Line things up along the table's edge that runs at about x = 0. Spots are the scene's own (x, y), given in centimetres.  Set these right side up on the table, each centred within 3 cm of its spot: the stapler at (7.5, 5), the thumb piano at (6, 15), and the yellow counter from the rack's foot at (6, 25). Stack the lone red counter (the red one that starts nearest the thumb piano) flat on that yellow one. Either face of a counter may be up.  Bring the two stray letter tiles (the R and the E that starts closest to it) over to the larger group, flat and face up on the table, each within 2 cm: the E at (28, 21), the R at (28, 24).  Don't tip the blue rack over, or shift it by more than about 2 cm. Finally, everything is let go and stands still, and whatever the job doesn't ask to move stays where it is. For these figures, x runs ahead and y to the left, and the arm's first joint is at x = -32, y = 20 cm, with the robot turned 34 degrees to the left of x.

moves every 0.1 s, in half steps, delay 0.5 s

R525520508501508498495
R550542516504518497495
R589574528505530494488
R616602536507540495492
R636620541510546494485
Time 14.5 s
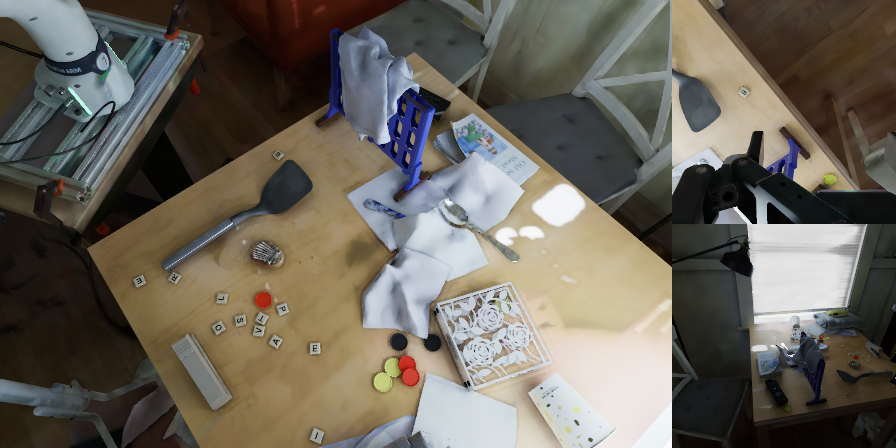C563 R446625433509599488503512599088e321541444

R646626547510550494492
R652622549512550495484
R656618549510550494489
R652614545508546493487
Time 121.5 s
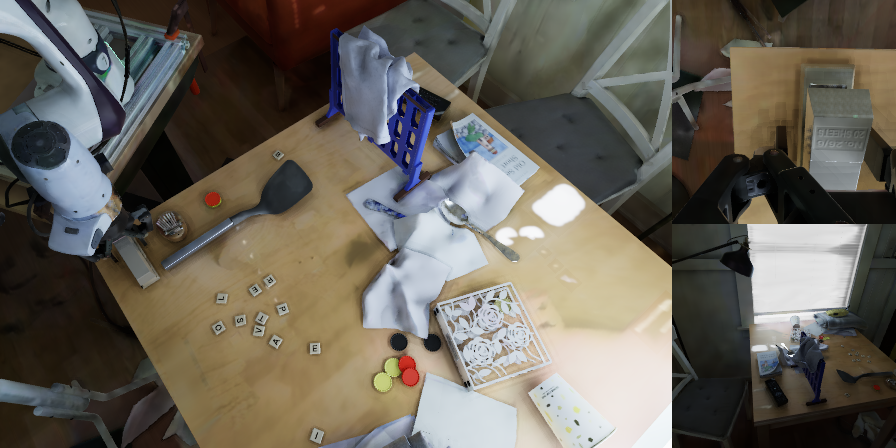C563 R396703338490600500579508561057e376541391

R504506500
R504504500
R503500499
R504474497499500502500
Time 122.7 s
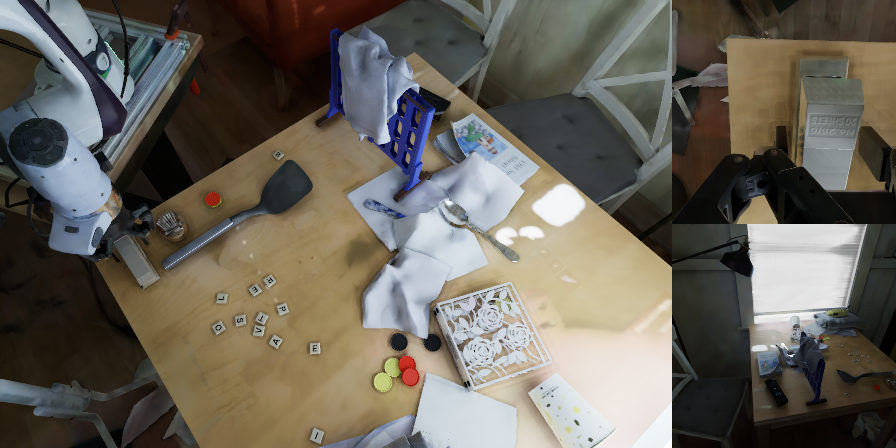C563 R398700337492600499578507563057e375539394

R564410574499492497500
R549424564499494497500
R535438552500494500500
R514456536
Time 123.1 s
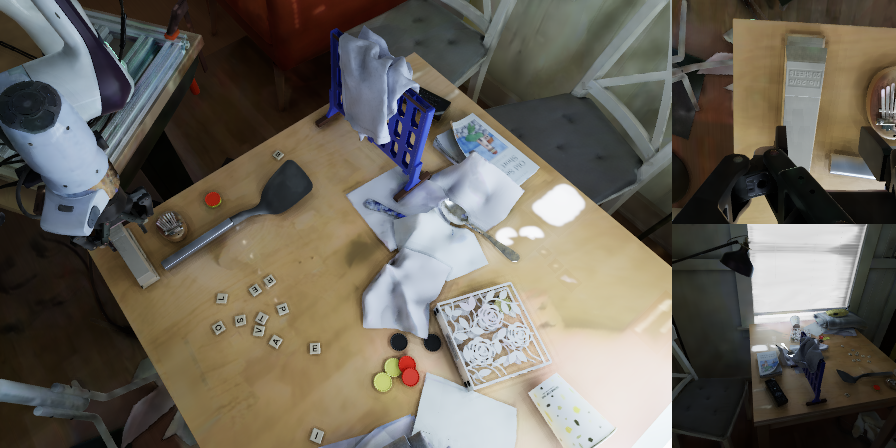C563 R404685338492600496575509565057e374533408

R501470525
R494480517
R492486516
R493486514
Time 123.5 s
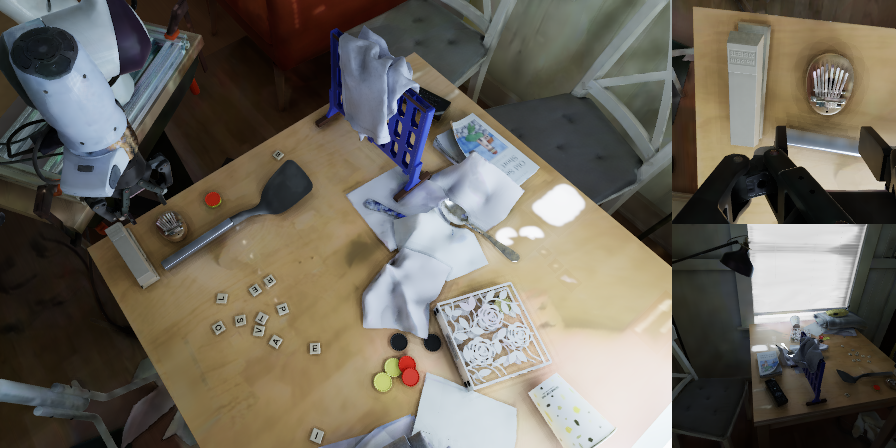C563 R416673347495600495572507569057e374529422

R493486514
R495486511
R497488507
R496492505
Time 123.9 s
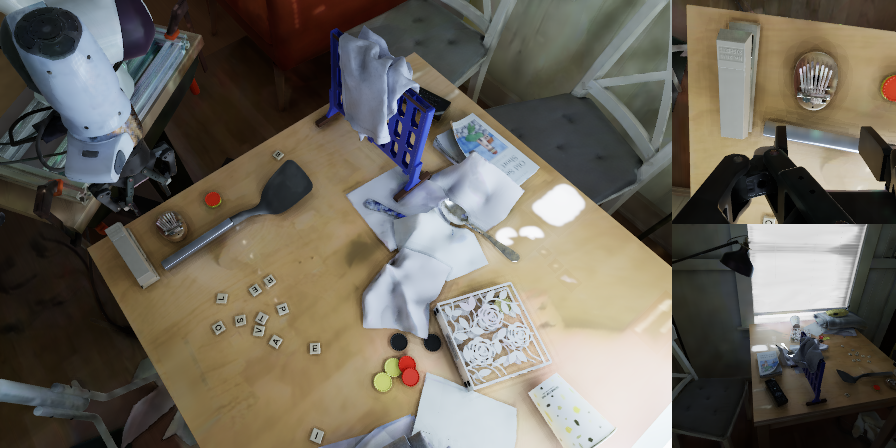C563 R417671348495600495572507569057e373529426

R497496501
hold
hold
R501504498
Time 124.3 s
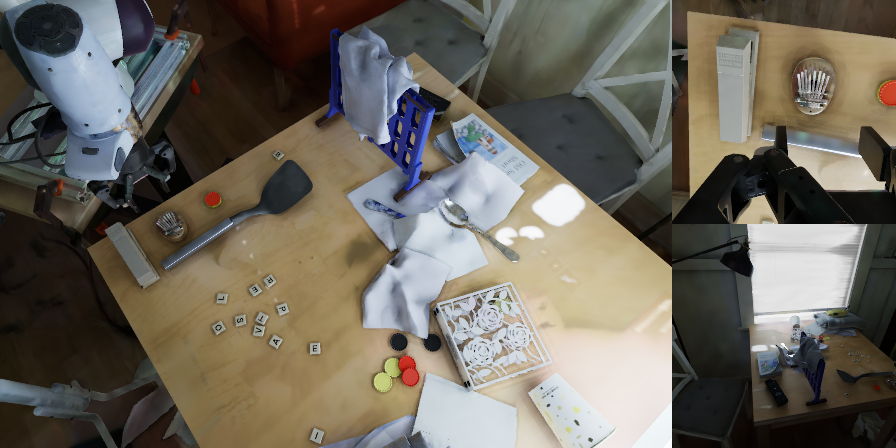C563 R417670349494600496572507569057e373528428

R501504498
R501504498
R503504499
R503504499
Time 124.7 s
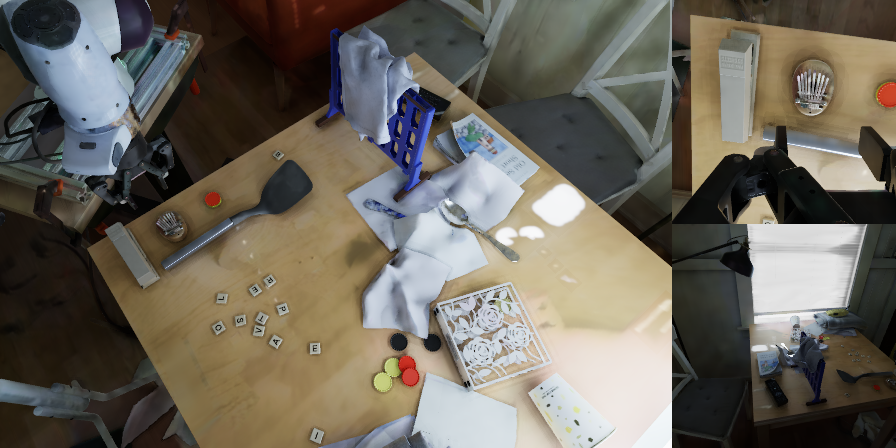C563 R416669350494600495572508569057e372528429

R503504499
R501504498
R501504498
R501504498
R501504498
R502502496
R502500496
R503500495
R503498495
R503498495
R503498495
R503498495
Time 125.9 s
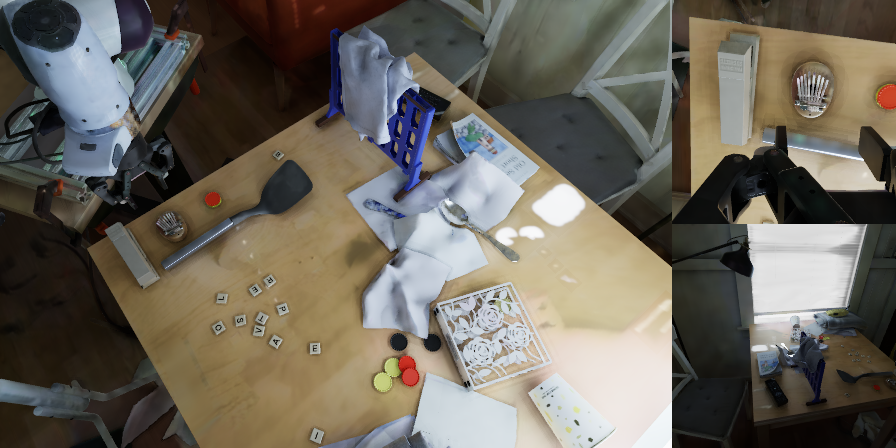C563 R416670350494600496572507569057e372528429

R502500496
hold
hold
hold
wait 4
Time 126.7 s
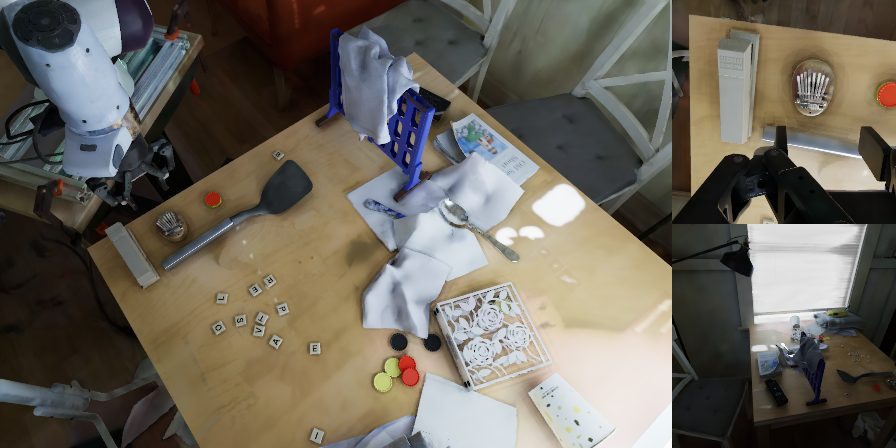C563 R416670350494600496572507569057e372528429

done
